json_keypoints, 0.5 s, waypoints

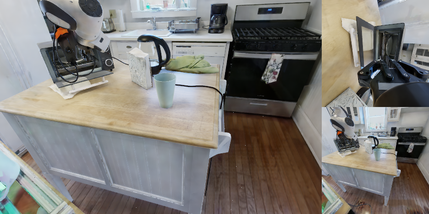R 514 197 182, 28 76 -58, 19 55 81, 18. Camera 25 -564 383, 70 47 -53, 53 -85 -5
{"arm": {"points": [479.7, 105.0, 251.3, 510.1, 186.2, 166.3, 517.5, 206.9, 197.0]}}

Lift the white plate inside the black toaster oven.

{"arm": {"points": [469.6, 133.1, 237.6, 501.0, 222.1, 161.1, 507.6, 239.8, 193.8]}}
